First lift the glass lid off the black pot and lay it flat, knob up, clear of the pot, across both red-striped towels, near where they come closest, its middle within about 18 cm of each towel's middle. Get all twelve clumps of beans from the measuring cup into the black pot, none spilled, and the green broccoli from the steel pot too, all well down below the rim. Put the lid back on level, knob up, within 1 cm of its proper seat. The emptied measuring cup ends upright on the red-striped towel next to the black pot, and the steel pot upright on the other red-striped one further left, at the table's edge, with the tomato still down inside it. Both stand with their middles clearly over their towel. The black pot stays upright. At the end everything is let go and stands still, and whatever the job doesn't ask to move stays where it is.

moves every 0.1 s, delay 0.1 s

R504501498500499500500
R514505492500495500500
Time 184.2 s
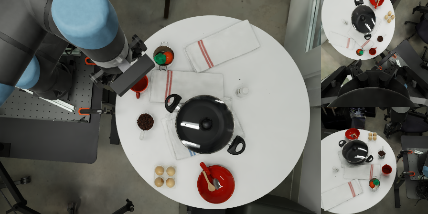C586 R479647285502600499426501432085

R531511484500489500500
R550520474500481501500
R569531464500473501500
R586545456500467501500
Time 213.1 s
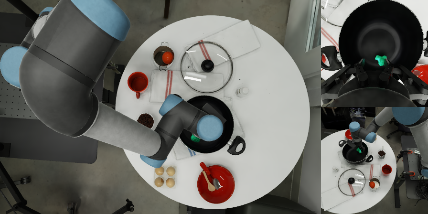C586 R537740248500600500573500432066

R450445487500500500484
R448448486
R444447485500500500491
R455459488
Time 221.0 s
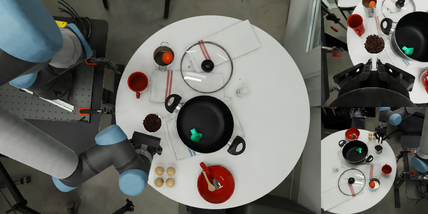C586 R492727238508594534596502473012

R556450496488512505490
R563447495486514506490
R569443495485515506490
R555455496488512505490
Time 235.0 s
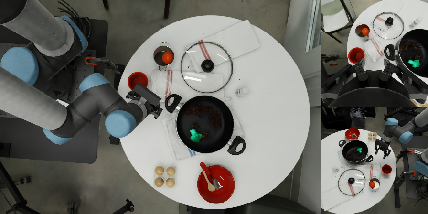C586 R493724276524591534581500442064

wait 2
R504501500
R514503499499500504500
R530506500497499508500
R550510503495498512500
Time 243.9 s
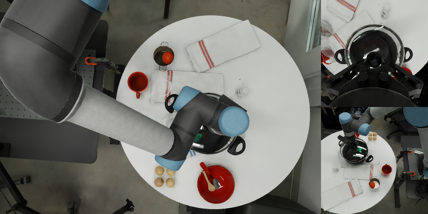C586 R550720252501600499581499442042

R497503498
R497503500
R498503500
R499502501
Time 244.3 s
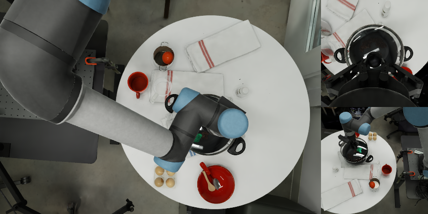C586 R549720251500600500581499442042

hold
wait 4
R499504501501500502490
R498507501501500504490
R497510501502500506490
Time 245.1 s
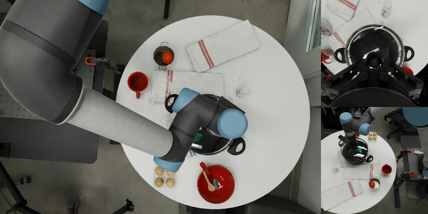C586 R548721251500600500581500442042

R498508500501500505490
R498508500501500505490
R498508499501500505490
R498508499501500505490
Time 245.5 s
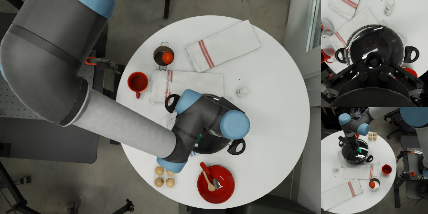C586 R548723252496600502581504442042

R499507499501500505490
R501505499500500504490
R504504498
R505502497
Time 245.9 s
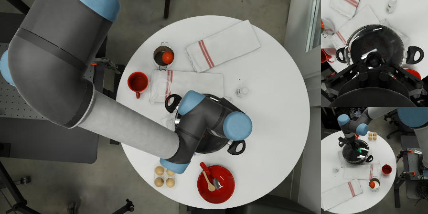C586 R547725252492600503581509442042

R505502497499500500490
R505502497499500498490
R504503498
R503503498499500497490
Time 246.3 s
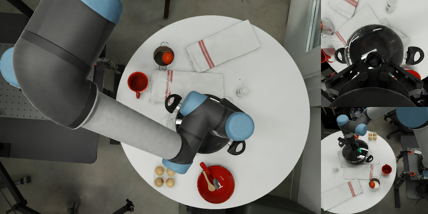C586 R548726252491600503581509442042

R501504499499500497490
R500504499499500497490
R499504499499500497490
R499503500499500497490
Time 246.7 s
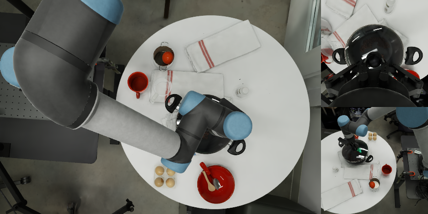C586 R549727251494600502581506442042

R499502500
R498502500499500497490
R498502500
R498502500499500497490
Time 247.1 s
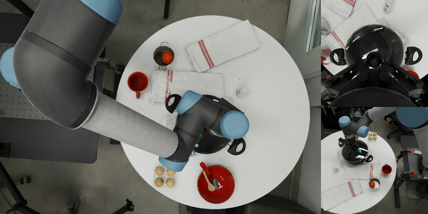C586 R549728251496600501581504442042

R498502500499500497490
R498502500499500497490
R498502500
R498501500
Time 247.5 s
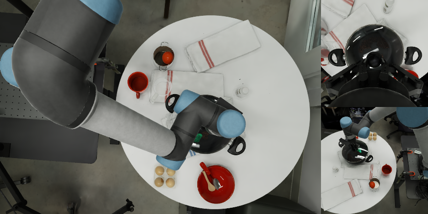C586 R549729252498600500581502442042

hold
hold
hold
hold
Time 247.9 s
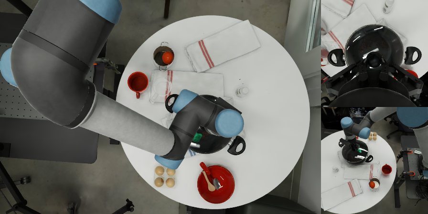C586 R548729252499600500581500442042

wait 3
R499500500500500499522
R499500500500500499522
R499500500500500499522
R499499500501500500522
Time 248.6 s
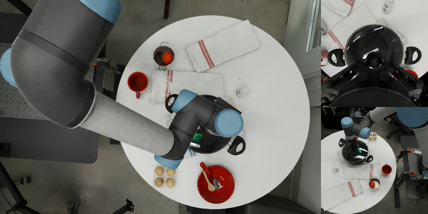C586 R548729252500600500581500442042

R498485501501500500522
R497471502500500500509
R494460507500500500468
R492454512500500500468
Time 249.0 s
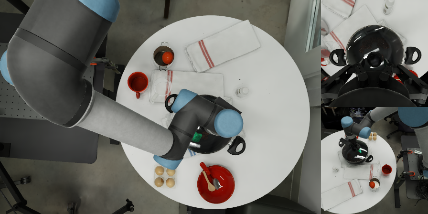C586 R548727252500600500581501442064

R493463511500500500468
R494474509
R496484506500500500476
R498491504500500500489
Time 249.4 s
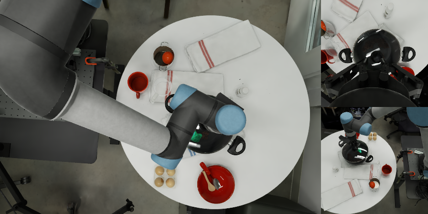C586 R546718254500600500581501442037

R499495502
hold
hold
R501502499
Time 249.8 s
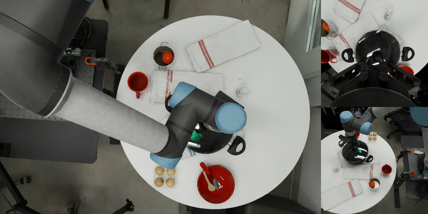C586 R546716255500600500581501442032

R501503499
R501503499
R501503499
R501502499
R500502499
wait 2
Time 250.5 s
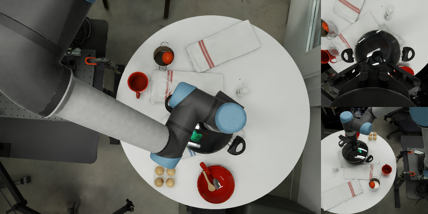C586 R546716255500600500581501442032

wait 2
R498504513
R491516549
R475533598
R476531592
R454541629
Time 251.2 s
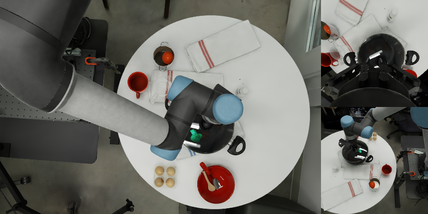C586 R544720265500600500581501442032

R461531601
R435539629
R446529600
R419534620
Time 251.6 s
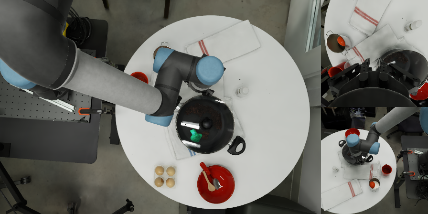C586 R536729288499600500581501442032

R434524590
R414526599
R432518572
R423518571
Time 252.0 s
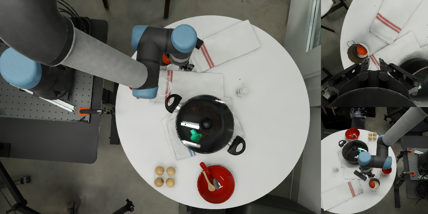C586 R517737317499600500581501442032

R432514557
R449509541
R466505526
R481502515
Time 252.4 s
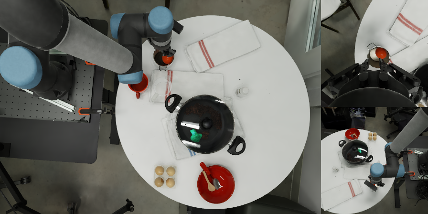C586 R502741330499600500581501442032

R490500508
R495499504
R497498502
R498498501
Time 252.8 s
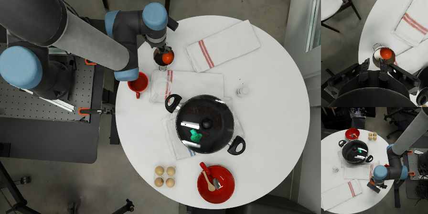C586 R498742333499600500581501442032

hold
hold
hold
hold
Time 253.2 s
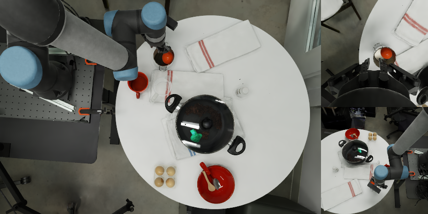C586 R497741334500600500581500442032

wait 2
R501512500
R499534500
R497545500
R497540500
R497530500
R497518500
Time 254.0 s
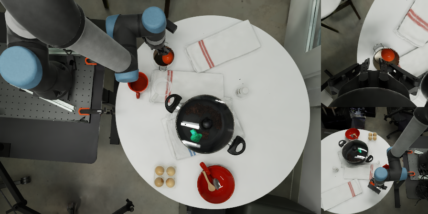C586 R497749334500600500581500442032

R498510500
R498506500
R498504500
R499502500
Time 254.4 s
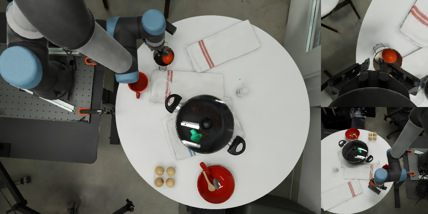C586 R497752334500600500581500442032

hold
hold
hold
hold
R500500500500500500468
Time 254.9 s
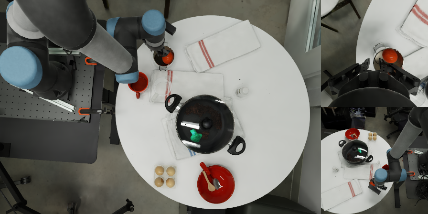C586 R496753334500600500581500442032

R500500500500500500468
R500499500500500500468
hold
R500499500500500500476
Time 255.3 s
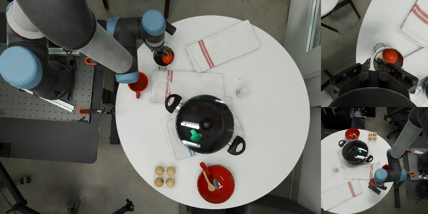C586 R496753334500600500581501442017

R500499500500500500490
hold
hold
hold
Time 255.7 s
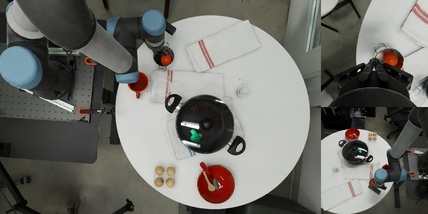C586 R496753334499600500581501442004

hold
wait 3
R510484502
R520467504
R534455507
